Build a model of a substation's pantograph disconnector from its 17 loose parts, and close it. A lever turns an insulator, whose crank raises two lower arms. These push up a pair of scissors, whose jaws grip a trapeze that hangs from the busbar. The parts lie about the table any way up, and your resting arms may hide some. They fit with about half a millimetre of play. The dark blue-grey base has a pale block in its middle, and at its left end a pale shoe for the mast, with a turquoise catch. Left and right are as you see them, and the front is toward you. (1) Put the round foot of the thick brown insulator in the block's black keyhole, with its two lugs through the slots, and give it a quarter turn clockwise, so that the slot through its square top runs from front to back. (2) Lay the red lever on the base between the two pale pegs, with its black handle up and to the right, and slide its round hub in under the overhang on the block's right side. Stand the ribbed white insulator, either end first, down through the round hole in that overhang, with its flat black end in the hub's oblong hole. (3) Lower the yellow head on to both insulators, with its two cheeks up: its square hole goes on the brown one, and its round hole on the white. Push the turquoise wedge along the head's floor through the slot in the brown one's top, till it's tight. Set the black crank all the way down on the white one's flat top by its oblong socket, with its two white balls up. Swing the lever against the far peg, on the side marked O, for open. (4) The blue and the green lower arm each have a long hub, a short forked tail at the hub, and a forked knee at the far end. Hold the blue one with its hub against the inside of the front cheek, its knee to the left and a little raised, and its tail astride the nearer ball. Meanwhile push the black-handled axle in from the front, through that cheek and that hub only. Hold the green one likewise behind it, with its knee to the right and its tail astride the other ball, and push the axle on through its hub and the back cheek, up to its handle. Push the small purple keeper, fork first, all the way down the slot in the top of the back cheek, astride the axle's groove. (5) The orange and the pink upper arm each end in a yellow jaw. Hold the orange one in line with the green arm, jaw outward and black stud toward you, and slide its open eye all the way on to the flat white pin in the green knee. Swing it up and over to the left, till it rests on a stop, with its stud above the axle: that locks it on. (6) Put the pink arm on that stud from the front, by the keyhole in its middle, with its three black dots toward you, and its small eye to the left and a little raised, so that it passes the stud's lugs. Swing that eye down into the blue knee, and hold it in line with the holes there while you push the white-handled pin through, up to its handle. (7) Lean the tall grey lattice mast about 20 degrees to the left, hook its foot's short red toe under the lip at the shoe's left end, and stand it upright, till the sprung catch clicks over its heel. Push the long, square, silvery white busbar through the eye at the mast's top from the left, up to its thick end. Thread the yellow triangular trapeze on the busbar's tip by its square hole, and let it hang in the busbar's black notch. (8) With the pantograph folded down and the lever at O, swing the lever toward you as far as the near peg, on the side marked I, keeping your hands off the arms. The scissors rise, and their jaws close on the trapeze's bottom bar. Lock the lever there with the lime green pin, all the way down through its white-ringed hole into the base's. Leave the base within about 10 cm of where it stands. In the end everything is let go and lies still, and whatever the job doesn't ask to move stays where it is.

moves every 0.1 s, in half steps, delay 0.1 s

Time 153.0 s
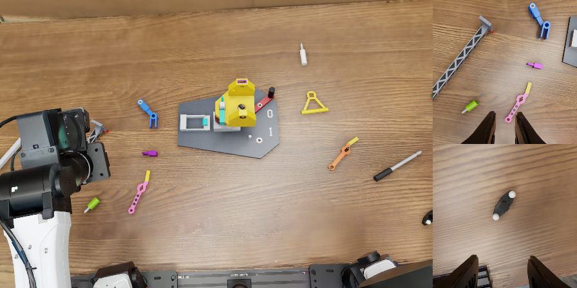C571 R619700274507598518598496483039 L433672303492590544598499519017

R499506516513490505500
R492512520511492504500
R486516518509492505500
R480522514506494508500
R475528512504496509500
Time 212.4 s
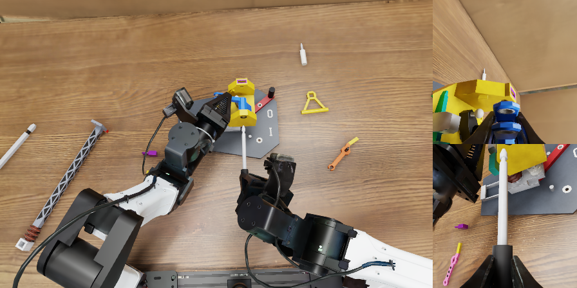C571 R508689298463561571585552500014 L499688343546517587533406501016

R497518513
R500520509
R500520504496496495490
R502520499496496495490
R501518497
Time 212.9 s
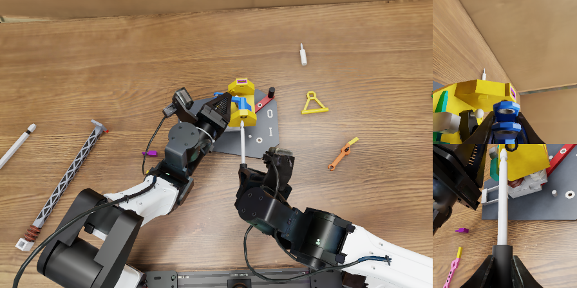C571 R507689301463560570585552500014 L499688343546517587533406501016

R501516497
R501514497
R501514497
R503514496
R504512498
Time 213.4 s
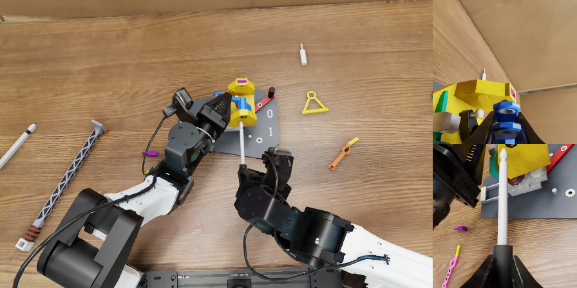C571 R507690300462561570586552501014 L499688343546517587533406501016

R502508499
hold
hold
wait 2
R507504501
R514506502
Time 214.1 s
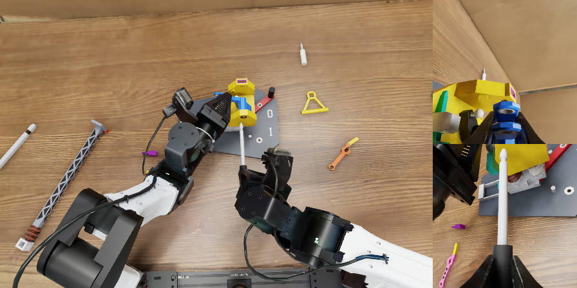C571 R507691300463562569586551501014 L499688343546517587533406501016

R514504502500498500490
R505494506
R498484510
R495482512
R494484510
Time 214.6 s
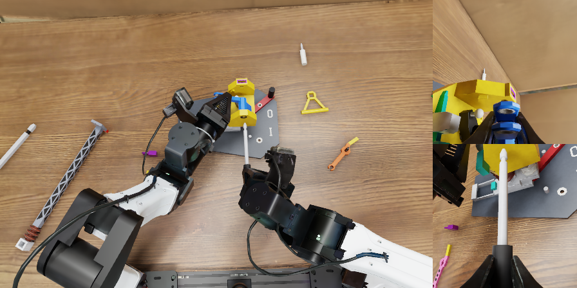C571 R510694302464563568587550500014 L499688343546517587533406501016

R493482508
R491484504
R491484504
R491484504
R491484504
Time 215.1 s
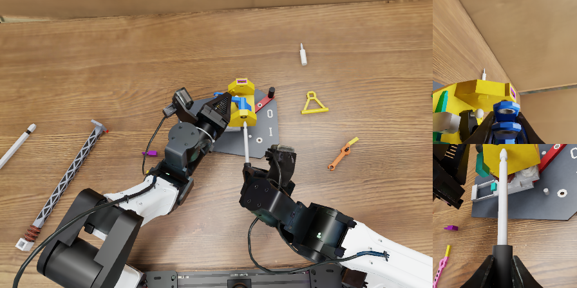C571 R510694302463564568587550501014 L499688343546517587533406501016

R493484504
R493484504
R495486503
R496490502
R498496501
hold
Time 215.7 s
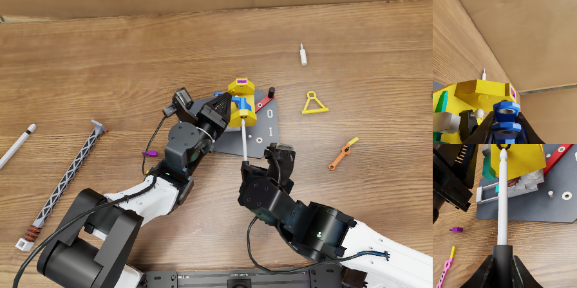C571 R509692303462562568586551501014 L499688343546517587533406501016

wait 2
R501500502
R503500505
R501500506
R501500506
R498500505
R498500505
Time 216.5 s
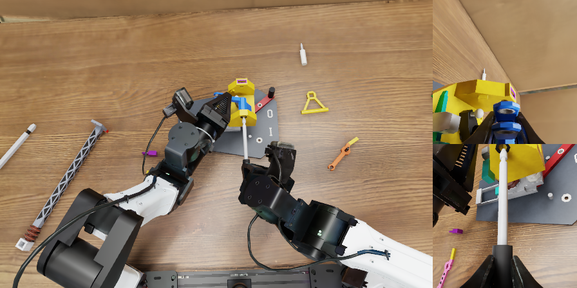C571 R509691304462562569586551501014 L499688343546517587533406501016

R498500505
R498500505
R498502505
R496502506499498498490
R498502510
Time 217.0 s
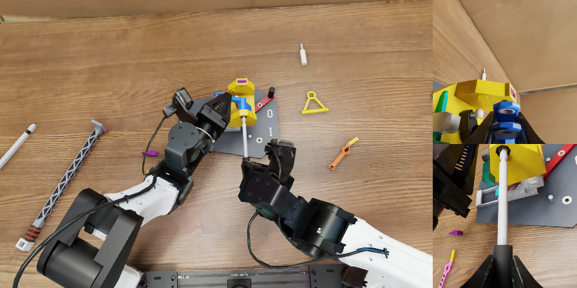C571 R509691305462562569586551501014 L499688343546517587533406501016

R498500514
R498502510
R499504503
R498504501
hold
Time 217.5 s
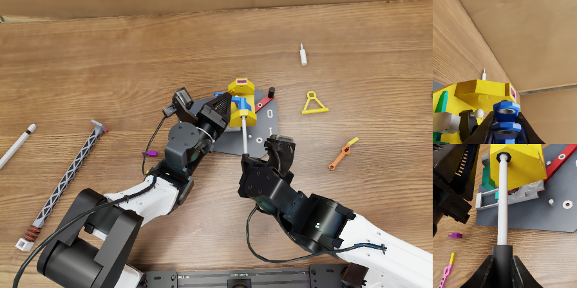C571 R509691307462562568586551501014 L499688343546517587533406501016

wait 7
R499502503
R499502507498498501490
R499500512
R499500512496498500490
R500500513
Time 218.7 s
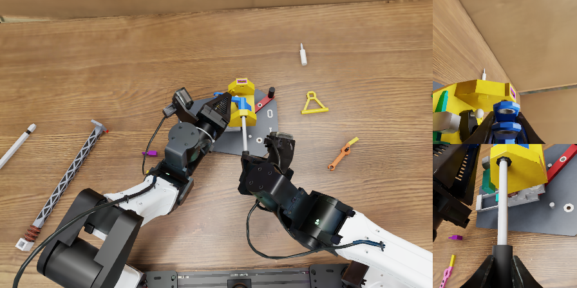C571 R509691308462562568586551501014 L499688344546517587533406501016

R502500517
R503502512
R504504507 L504500498
R503504505 L504500498
R502504504 L504500498
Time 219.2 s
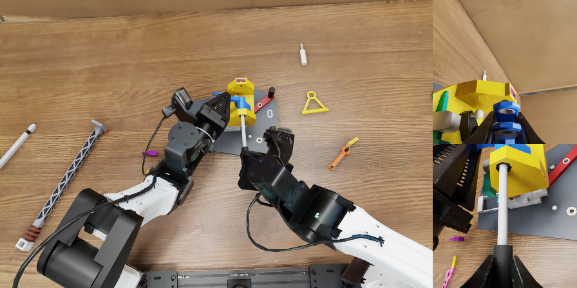C571 R508690310461563567586552502014 L498688344545517588533406501016

R504504503 L504500498
R504504503 L504500498
R504504503 L504500498
R503504501
hold
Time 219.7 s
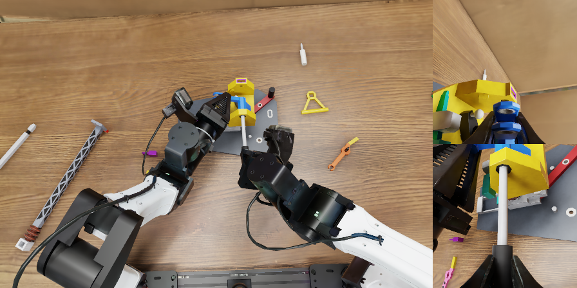C571 R509691311461563567586551502014 L499688344545517587533406501016

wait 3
R500506504
R498508510
R496508511
R499504512
R502502513
R503500514498500501490
R502500513
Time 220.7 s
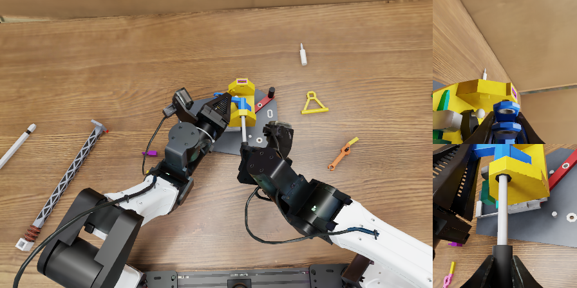C571 R508691313461563567586551501014 L499688344546517587533406502016

R502502508
R504502507
R503502505 L504498498
R503502505 L504498498
R503502505 L504498498
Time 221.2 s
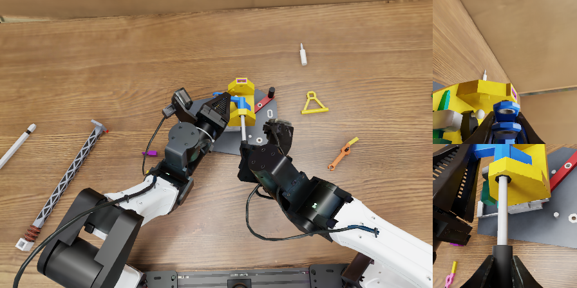C571 R508691314460564566585552501014 L498688344545517588533406502016

R503502505 L504498498
R503502505
R503502505
R503502505
R502502504
R502502504
R502502504
R502502504
R502502504500502500514 L502498499503500501514
R503502501500502500513 L502498499500500500512
R507484488503502501510 L485504483498498501510
R508458471507500505500 L449522478494488505500
R517438454509496505500 L433514455495488507500
